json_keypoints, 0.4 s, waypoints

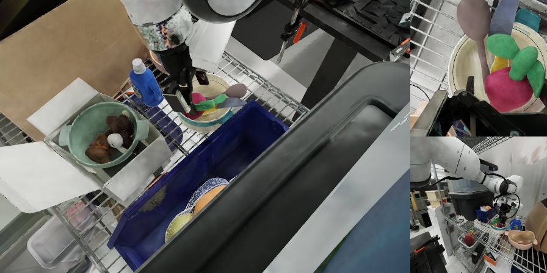R 736 -63 59, -14 22 -96, 86 52 -1, 70. Camera 938 208 546, -28 -35 -89, -76 65 -1
{"arm": {"points": [752.9, -89.8, 174.9, 697.4, -86.6, 59.5, 774.2, -40.1, 58.8]}}

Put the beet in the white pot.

{"arm": {"points": [746.7, -101.0, 293.8, 691.5, -97.9, 178.3, 768.2, -51.3, 177.7]}}
